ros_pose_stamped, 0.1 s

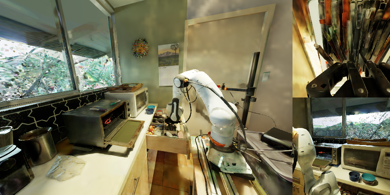R 367 -433 -141, 4 -33 -94, 99 12 0, 19. Camera 239 658 480, 36 -91 -23, -93 -36 -5
pose: {position: {x: 0.3668, y: -0.4330, z: -0.1408}, orientation: {x: 0.655, y: 0.736, z: -0.112, w: 0.128}}
gripper: {position: 0.0188}

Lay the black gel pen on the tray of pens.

pose: {position: {x: 0.3657, y: -0.4306, z: -0.1406}, orientation: {x: 0.655, y: 0.737, z: -0.112, w: 0.127}}
gripper: {position: 0.0226}
